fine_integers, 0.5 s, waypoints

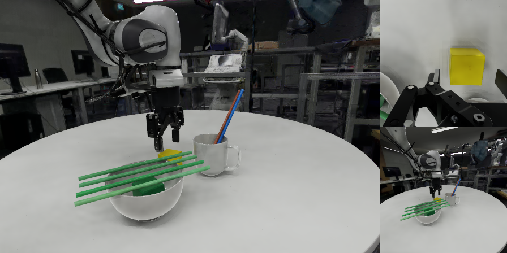R 571 -130 73, -1 1 -100, 100 -6 -1, 76. Camera 57 -455 300, 86 43 -28, 44 -90 -4
57067,-13005,7264,-22786,-21398,-27,7621

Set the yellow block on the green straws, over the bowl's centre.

57310,-12985,3346,-22847,-21432,-124,7231
